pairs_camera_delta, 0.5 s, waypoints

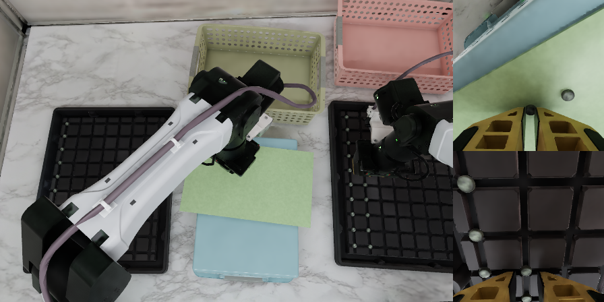R 304 40 680, 1 33 94, 100 4 -3, 18. L 5 17 621, 1 32 95, 78 59 -21, 7. Camera 694, -1 -32 -95

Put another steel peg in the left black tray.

R: position x=+2 y=-5 z=-21 rotation rx=+2.0 ry=+0.0 rz=-0.1 grip=+1 | L: position x=-21 y=-8 z=-32 rotation rx=+0.0 ry=-0.9 rz=-2.7 grip=-5
